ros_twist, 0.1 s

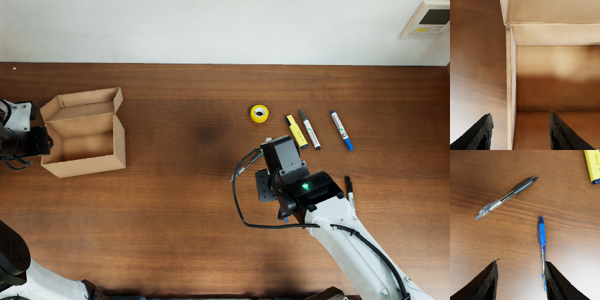R 295 -146 140, 45 6 -89, 16 -99 1, 39. L 384 438 133, 40 5 -92, 20 -98 3, 46. Camera 44 -31 835, 43 0 -90, 1 -100 1

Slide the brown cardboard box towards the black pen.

right_twist: {linear: {x: -0.001, y: 0.000, z: -0.004}, angular: {x: -0.02, y: 0.00, z: 0.00}}
right_gripper: {position: 0.039}
left_twist: {linear: {x: 0.000, y: 0.000, z: 0.000}, angular: {x: 0.00, y: 0.00, z: 0.00}}
left_gripper: {position: 0.045}
